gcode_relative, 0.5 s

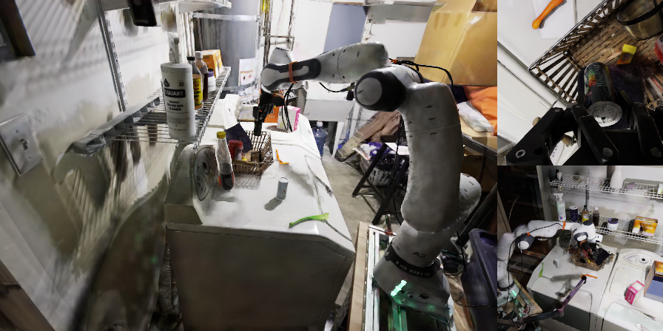R 674 -377 195, 25 -7 -97, 28 96 0, 41. Camera 265 658 630, 34 -78 -53, -90 -43 6

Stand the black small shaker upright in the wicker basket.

G91 G1 X-0.2 Y-0.4 Z-0.3 A0.0 B0.0 C0.0 S1.1
